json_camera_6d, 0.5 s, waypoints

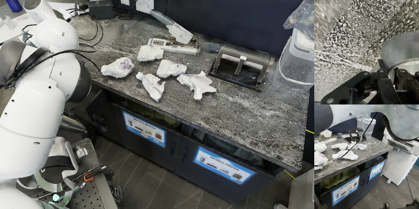R -465 -326 1080, -1 15 99, -100 3 -1, 11. Camera 758, 0 -59 -81
{"arm": {"position": [-0.465, -0.326, 1.080], "rotation": [0.029, 0.988, -0.150, -1.000, 0.027, -0.010], "gripper": 0.011}}

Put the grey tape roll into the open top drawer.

{"arm": {"position": [-0.485, -0.195, 1.013], "rotation": [-0.154, 0.954, -0.258, -0.986, -0.134, 0.096], "gripper": 0.001}}
